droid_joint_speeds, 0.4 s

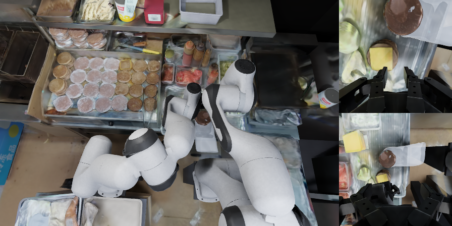R joints 1 -42 0 -154 1 112 46, 326 -272 458, 0 1 -100, -100 0 0, 85. L joints 80 -44 -128 -119 -54 136 18, 375 -149 185, -1 -2 -100, -97 -22 1, 30. Camera -40 -33 1313, 33 0 -94, 5 -100 2

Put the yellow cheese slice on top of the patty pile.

[0.00, 0.00, 0.00, 0.00, 0.00, 0.00, 0.00, 0.00, -0.01, -0.02, 0.01, 0.00, -0.02, -0.01, 0.01, 0.64]
